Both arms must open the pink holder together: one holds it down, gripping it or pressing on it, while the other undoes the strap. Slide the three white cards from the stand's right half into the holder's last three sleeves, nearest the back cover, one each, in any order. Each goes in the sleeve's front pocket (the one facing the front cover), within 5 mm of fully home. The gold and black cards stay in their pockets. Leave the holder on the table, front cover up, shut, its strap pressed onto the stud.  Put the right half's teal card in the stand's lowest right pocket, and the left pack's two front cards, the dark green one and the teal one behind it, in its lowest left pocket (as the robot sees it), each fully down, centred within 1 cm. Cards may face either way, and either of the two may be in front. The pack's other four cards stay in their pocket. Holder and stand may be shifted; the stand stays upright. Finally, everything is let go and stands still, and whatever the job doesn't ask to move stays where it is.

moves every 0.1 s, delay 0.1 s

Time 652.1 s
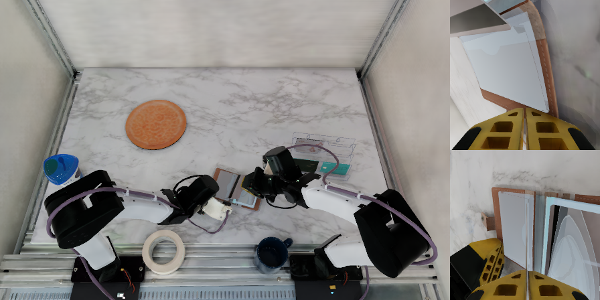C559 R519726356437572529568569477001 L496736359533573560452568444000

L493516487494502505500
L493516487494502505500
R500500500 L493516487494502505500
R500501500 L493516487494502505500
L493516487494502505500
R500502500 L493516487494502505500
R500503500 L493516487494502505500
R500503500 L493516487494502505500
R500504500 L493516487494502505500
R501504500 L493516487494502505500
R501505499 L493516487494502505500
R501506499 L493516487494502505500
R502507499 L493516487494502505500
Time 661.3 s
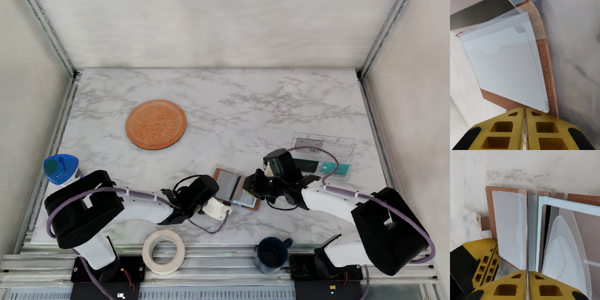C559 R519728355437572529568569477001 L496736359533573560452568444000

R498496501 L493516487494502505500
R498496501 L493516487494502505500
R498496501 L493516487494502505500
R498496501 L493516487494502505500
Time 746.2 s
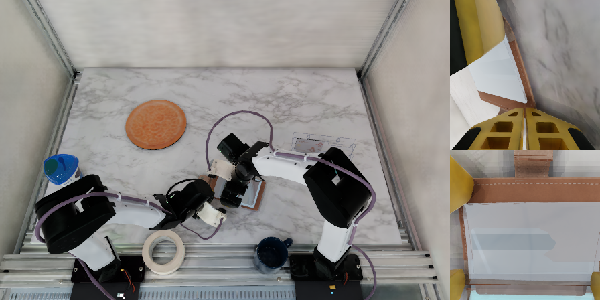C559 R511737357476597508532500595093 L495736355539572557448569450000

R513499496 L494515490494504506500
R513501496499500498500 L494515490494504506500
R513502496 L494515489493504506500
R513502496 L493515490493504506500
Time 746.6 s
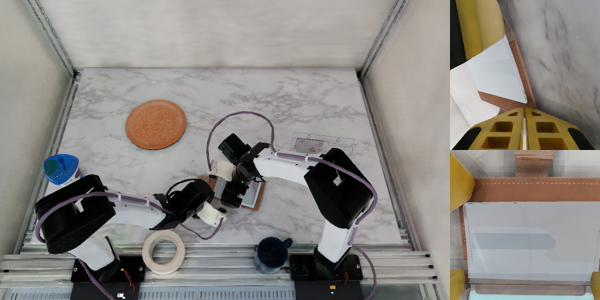C559 R511737357475596509531500595093 L495736355539572557448569450000

R513502496 L493515490494503506500
R513502496 L493515490494504506500
R513502496 L493515490493504506500
R513502496499500497500 L493515491493503506500
R513502496499500497500 L493515490493504506500
R513502496499501497500 L494515489494504506500
R513502496499501497500 L494515490493504506500
R508495498499500498493 L494515490493504506500
R502489500500500500493 L493515490494503506500
R502482500500500500490 L494515489493504506500
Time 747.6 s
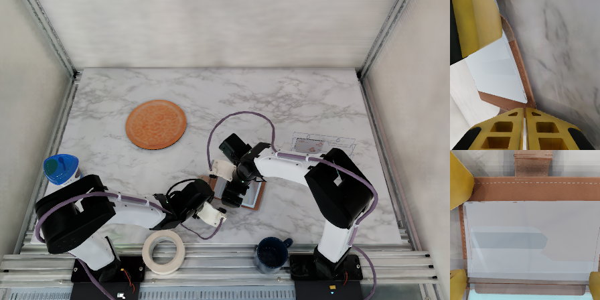C559 R511737357475596508531500595088 L495736355539572557448569450000

R501476500501500500493 L493515490494504506500
R499476500499508499500 L493515491494503506500
R499477500498516499500 L493515490493504506500
R499479500497524499500 L493515490494503506500
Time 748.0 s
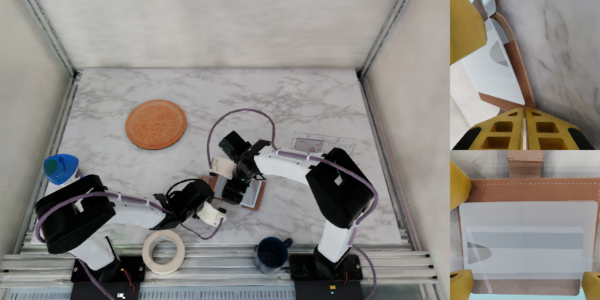C559 R511735358476597509534500594080 L495736355539572557448569450000

R499483499496527498500 L493515491494503506500
R500485499496529497500 L493515490494504506500
R500488500496530496500 L492515491494503506500
R502491500495531495500 L493515491494503506500
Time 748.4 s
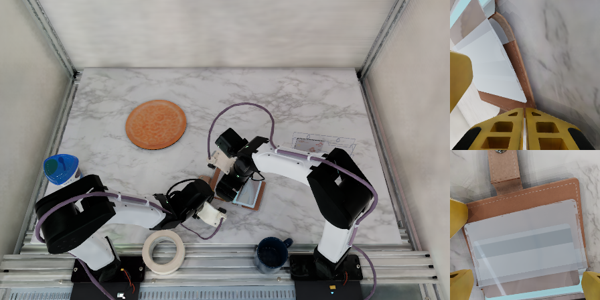C559 R509731358477597510555505584080 L495736355539572557448569450000

R502495499495531495500 L493515490494503506500
R503497499494531494500 L493515491494503506500
R504498499494531494500 L493515491494503506500
R503497499495531494500 L493515491494503506500
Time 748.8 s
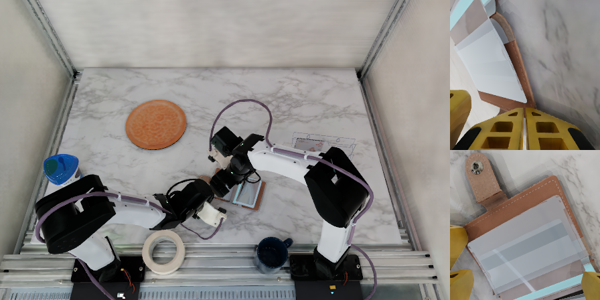C559 R508730359481598510575508565080 L495736355539572557448569450000

R504497499495531494500 L492515491494503506500
R502497498495531494500 L493515491494503506500
R502497498495531494500 L493515491493503506500
R503497498494531493500 L493515491494503506500
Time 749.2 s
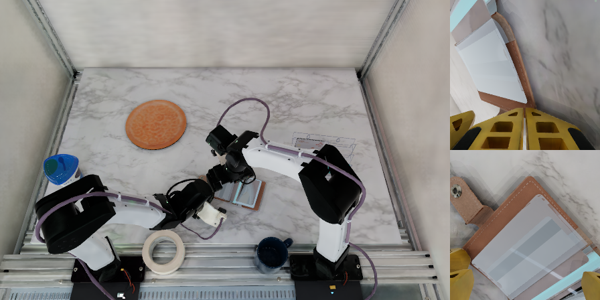C559 R507730360485599509591510541080 L495736355539572557448569450000

R504497497494531493500 L493515491494503506500
R504497497494531493500 L493515490494503506500
R506497496495531493500 L493515491494503506500
R506497496495530492500 L492515491494503506500
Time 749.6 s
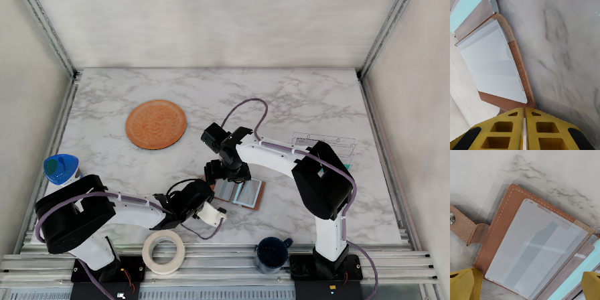C559 R505730361489599506599510513080 L495736355539572557448569450000

R506497496494530492500 L493515491494503506500
R505498496494530492500 L493515491494503506500
R506498495494530492500 L493515491494503506500
R508501494495522493500 L493515491494503506500
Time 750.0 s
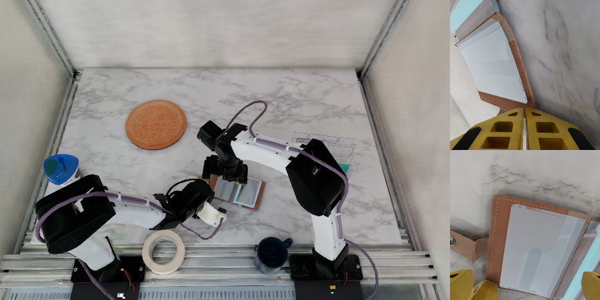C559 R504731362492600503599508485080 L495736355539572557448569450000

R508503494497514494500 L493515491494503506500
R508503494498508494500 L492515491494503506500
R508502494498505494500 L493515491494503506500
R508501494498503494500 L493515491494503506500
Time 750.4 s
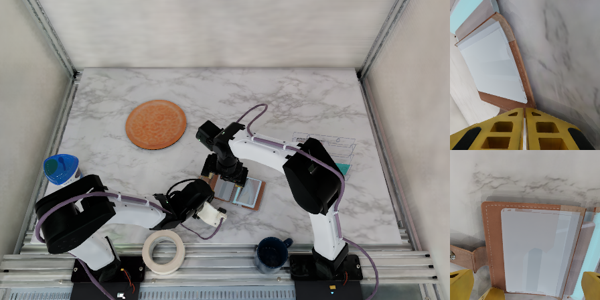C559 R504731362494600501596506472080 L495736355539572557448569450000

R508500494499502495500 L493515491494503506500
R507499495499501495500 L493515491494503506500
R507499495499501495500 L493515491494503506500
R507499495499501495500 L493515491494503506500
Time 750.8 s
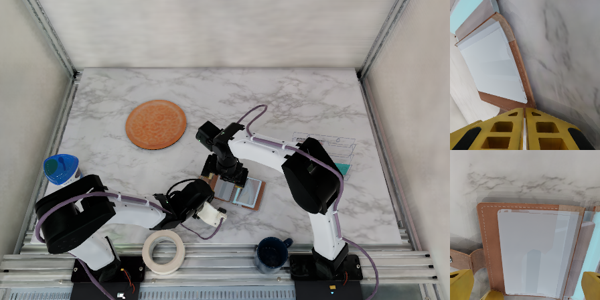C559 R504732362495600501595505470080 L495736355539572557448569450000

R506499497500501496500 L492515491494503506500
R504499499 L493515491494503506500
R502498501 L492515491494503506500
R500498501 L493515491493503506500
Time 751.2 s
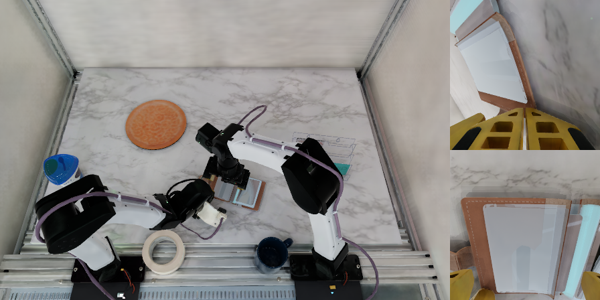C559 R506732361499600499595501469080 L495736355539572557448569450000

R499499501 L492515491494503506500
L493515490494503506500
L493515490494504506500
L492515491494503506500
R500501500 L493515491494503506500
R500503500501499502500 L493515490494503506500
R501504500501499503500 L493515491494503506500
R501506500501500504500 L492515491494503506500
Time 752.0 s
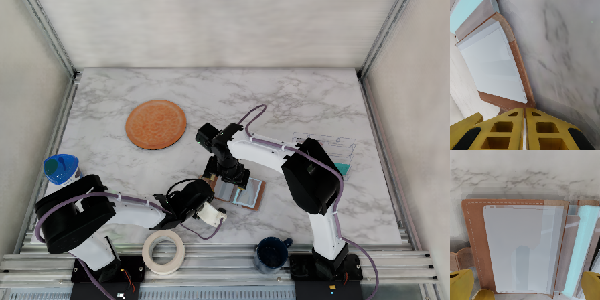C559 R506732361499600500595501469080 L495736355539572557448569450000

R501504500501499504500 L492515491494503506500
R499500502501499504500 L493515491494503506500
R498497503501499504500 L493515491493503506500
R498497502501500504500 L493515491494503506500
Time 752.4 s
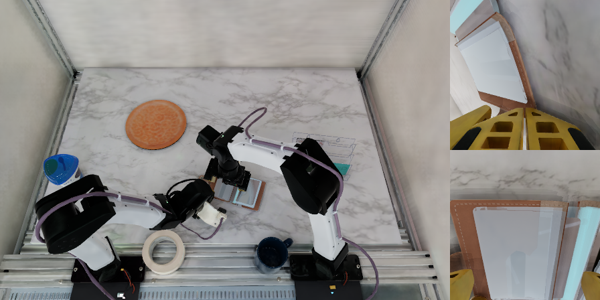C559 R507734360499600500595501469080 L495736355539572557448569450000

R499497502501500504500 L493515491494503506500
R499497501501500504500 L493515490494503506500
R499496501501499503500 L493515491494503506500
R499494501 L492515491494503506500
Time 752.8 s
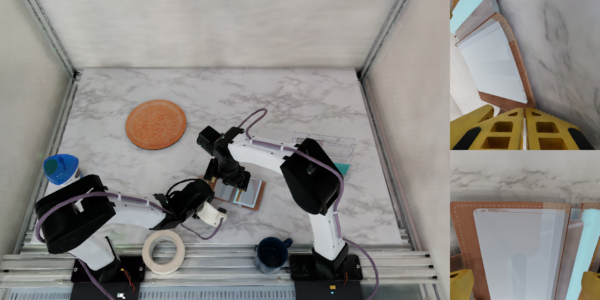C559 R507735360498600501595502469080 L495736355539572557448569450000

R499495501 L493515491494503506500
R500498501 L493515491494503506500
L492515491493503506500
L492515491494503506500
